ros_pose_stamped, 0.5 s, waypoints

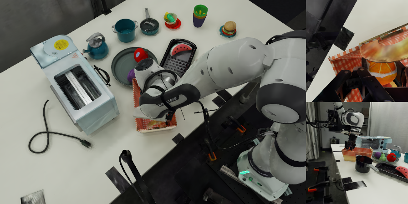R 397 184 72, -30 -1 -95, 81 53 -26, 45. Camera 113 469 1059, 35 -29 -89, -65 -76 -1
pose: {position: {x: 0.3968, y: 0.1837, z: 0.0718}, orientation: {x: -0.478, y: -0.864, z: 0.077, w: 0.134}}
gripper: {position: 0.0449}

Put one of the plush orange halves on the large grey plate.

pose: {position: {x: 0.4347, y: 0.1980, z: 0.1275}, orientation: {x: -0.479, y: -0.864, z: 0.079, w: 0.135}}
gripper: {position: 0.0050}
